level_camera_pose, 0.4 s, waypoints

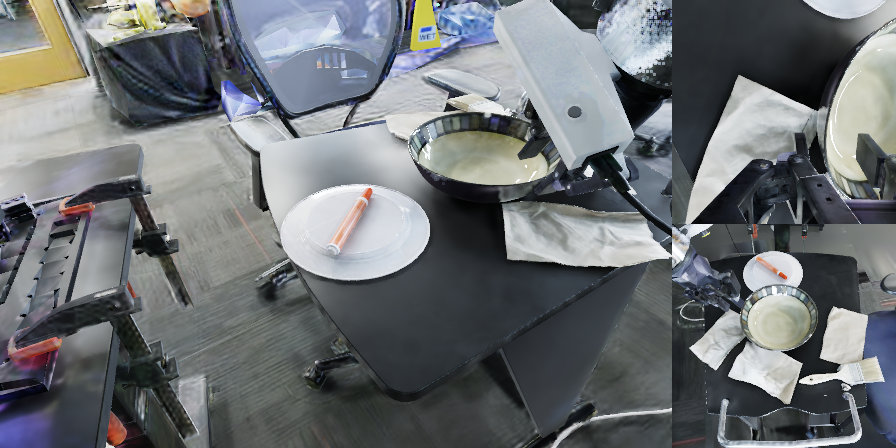R 204 260 400, -13 89 45, -21 -46 86, 42. Camera 350, -4 63 78, 100 7 0
R551565350487589545479454586042

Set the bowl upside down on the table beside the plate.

R550577356488589544479455587037
